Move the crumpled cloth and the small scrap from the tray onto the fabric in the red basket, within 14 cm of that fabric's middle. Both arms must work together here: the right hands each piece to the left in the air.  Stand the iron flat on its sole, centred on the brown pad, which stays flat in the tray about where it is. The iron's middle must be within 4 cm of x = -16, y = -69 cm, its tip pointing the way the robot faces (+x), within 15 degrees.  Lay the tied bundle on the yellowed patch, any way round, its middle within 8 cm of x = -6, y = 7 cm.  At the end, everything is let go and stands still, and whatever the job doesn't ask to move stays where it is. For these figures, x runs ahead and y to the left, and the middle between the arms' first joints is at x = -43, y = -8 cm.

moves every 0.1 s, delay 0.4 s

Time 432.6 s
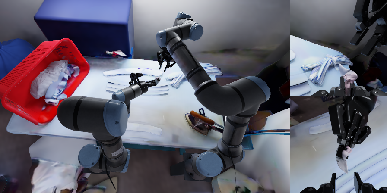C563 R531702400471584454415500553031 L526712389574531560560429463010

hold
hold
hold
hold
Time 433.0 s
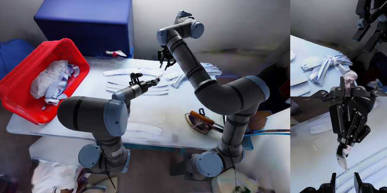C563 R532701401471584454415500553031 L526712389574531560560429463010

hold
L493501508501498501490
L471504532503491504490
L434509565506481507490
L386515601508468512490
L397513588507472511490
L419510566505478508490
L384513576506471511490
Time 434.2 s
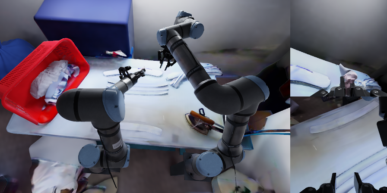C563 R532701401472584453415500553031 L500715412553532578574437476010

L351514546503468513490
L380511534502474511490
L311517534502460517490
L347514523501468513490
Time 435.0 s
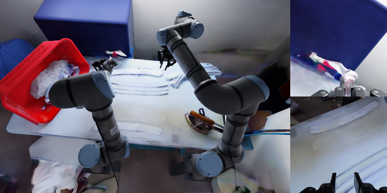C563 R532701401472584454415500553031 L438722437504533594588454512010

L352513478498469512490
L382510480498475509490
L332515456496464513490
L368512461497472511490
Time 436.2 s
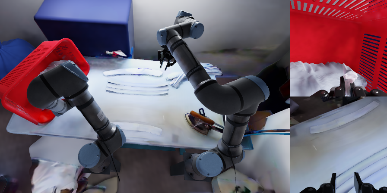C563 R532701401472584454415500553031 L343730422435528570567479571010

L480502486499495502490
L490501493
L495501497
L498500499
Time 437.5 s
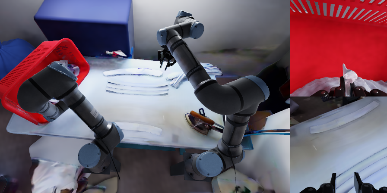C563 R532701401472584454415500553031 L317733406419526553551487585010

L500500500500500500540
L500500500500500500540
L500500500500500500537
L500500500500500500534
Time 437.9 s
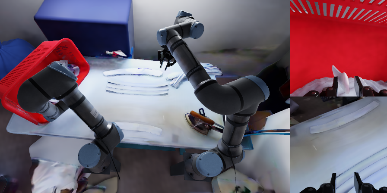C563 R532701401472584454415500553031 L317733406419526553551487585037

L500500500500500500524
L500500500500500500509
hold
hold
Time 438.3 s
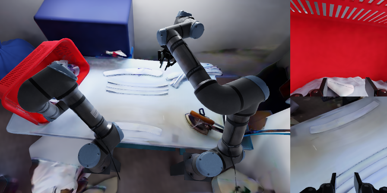C563 R532701401472584454415500553031 L318733406419526553551487585071

hold
hold
L506500505500502500500
L524499520498509500500
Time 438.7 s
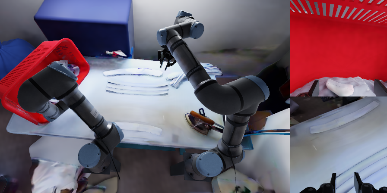C563 R532701401472584454415500553031 L318733406419526553551487585087

L553497541496519501500
L591494563494530503500
L633491581492542506500
L615492567494536505500
L649489571494544507500
L614492550496533506500
L654489552496543508500
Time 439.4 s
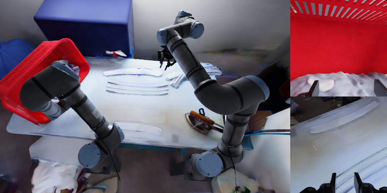C563 R532701401472584454415500553031 L329732415427527562562489578087

L620491536497534507500
L665487534497545509500
L630489523498535507500
L675485514499547510500
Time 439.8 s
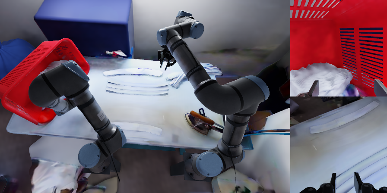C563 R532701401472584454415500553031 L360730432450527582585496553087

L637488507500537508500
L602491502500528506500
L638487489502537508500
L608490489502529506500
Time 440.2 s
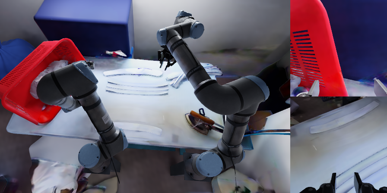C563 R532701401472584454415500553031 L394728441477527593597503523087

L658484470504543508500
L625487473504534507500
L660482450506544508500
L622486457505534506500
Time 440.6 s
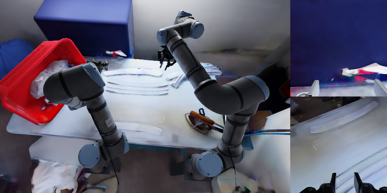C563 R532701401472584454415500553031 L426725442504527596599510493087

L646482435508542507500
L609486447506532505500
L626482427509539505500
L593486442507529504500
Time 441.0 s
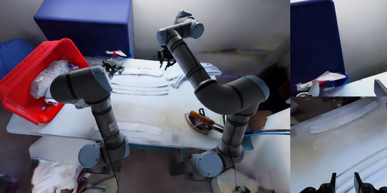C563 R532701401472584454415500553031 L460722436532525591591516463087

L602483426508534504500
L600483418509535503500
L578486432507528502500
L569487434507526501500
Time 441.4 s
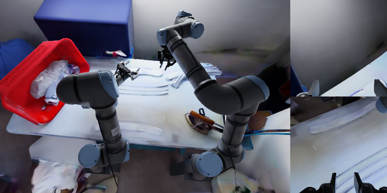C563 R532701401472584454415500553031 L490718422558522579575523438087

L551490448506519501500
L534493463504513501500
L521495477503508500500
L511497487502505500500
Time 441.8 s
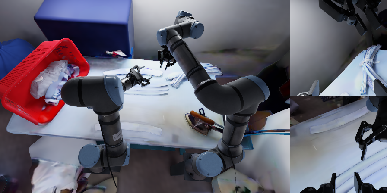C563 R532701401472584454415500553031 L513715405576519562556530422087

L505498494
L502499497
L501499498
hold
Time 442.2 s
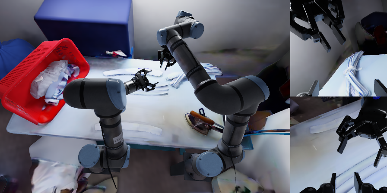C563 R532701401472584454415500553031 L523713396583518552545533417087

hold
hold
hold
R506502501
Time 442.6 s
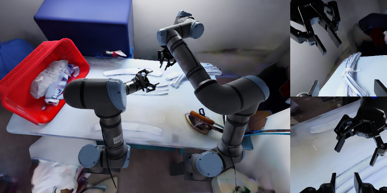C563 R532701401472584454415500553031 L524712394584517551544534417087

R521509505502503499500
R546518509504506498500
R576530512507511496500
R607541511509515494500
R636553506511519491500
R613543502509516492500
R629550491510519491500
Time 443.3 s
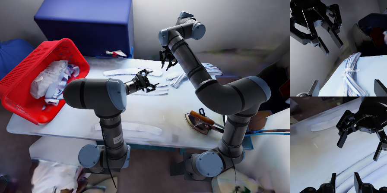C563 R536703402471585455416500554031 L524712394584517551543534416087

R595536490508515493500
R618545478509518491500
R638554461510522488500
R615545465508519490500
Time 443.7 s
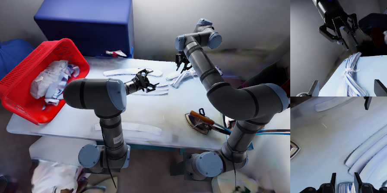C563 R564714405471589466424500565031 L524712394584517551543534417087

R630552446509522488500
R595537456506517491500
R609544438507520489500
R617549419507523487500
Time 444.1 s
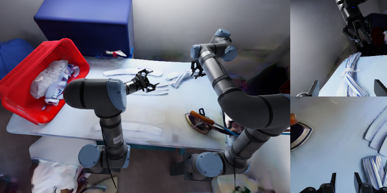C563 R592725401474594477434500575031 L524712394584517551544534417087

R594540430506519489500
R597543414506521487500
R591542404506522486500
R570533422504518489500
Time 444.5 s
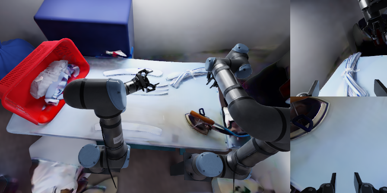C563 R619736389479597487447500585031 L524712394584517551544534417087

R566532416504518489500
R556529417503517490500
R548526422503516490500
R537521436502513492500
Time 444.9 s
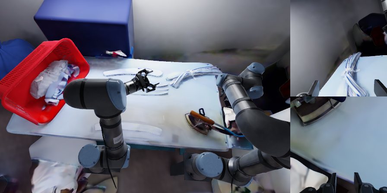C563 R644747370488599495463500593031 L524712394584517551544534417087

R524514456502509494500
R514508473501506497500
R507504486501503498500
R503501493
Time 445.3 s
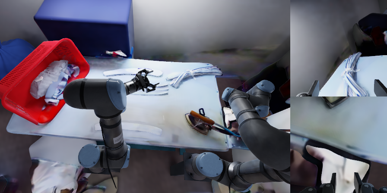C563 R658754350496600499476500597031 L524712394584517551544534417087

R501500497
hold
hold
hold
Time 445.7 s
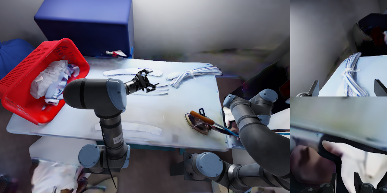C563 R663757342500600500482500598031 L524712394584517551544534417087

hold
hold
hold
R501511502
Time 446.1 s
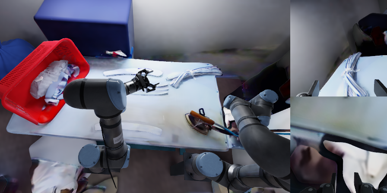C563 R663757341500600500483500598031 L524712394584517551544534417087

R503530504
R504541505
R503537503
R502527502
R501516501
R500508500
R500504500
R500502499
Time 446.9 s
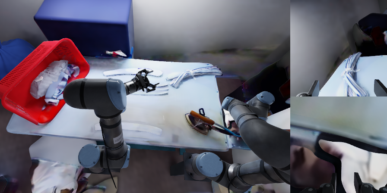C563 R664764342500600500483500599031 L524712394584517551544534417087

hold
hold
hold
hold
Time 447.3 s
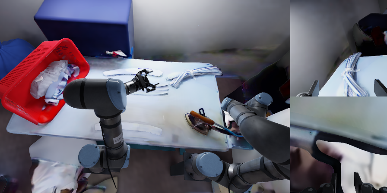C563 R664767343500600500483500599031 L524712394584517551544534417087

hold
hold
hold
hold
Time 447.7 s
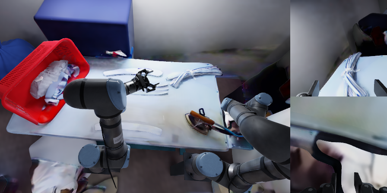C563 R664767342500600500482500598031 L524712394584517551544534417087

hold
hold
hold
hold
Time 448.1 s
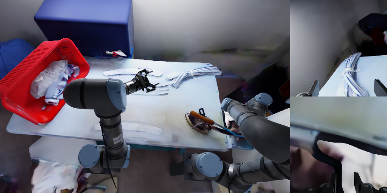C563 R664767342500600500482500598031 L524712394584517551544534417087

R500500501500501500468
R500500501500501500468
R500500501500501500468
hold
R500494502500500500476
R499489504500500500491
R498472509500499500491
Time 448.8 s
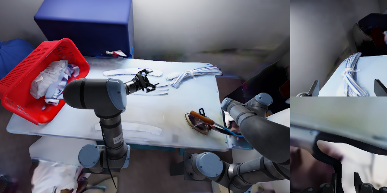C563 R664767342500600500483500599028 L524712394584517551544534417087

R497456514500499500491
R497443518
R496435521
R496431522
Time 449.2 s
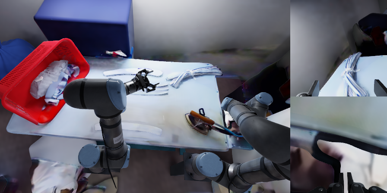C563 R664766343500600500483500599009 L524712394584517551544534417087

R496429522
R496428522
R496428522
R496445517
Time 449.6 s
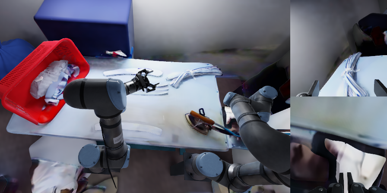C563 R663754347500600500483500599009 L524712394584517551544534417087

R497462511
R498478506
R499489503
R499494501
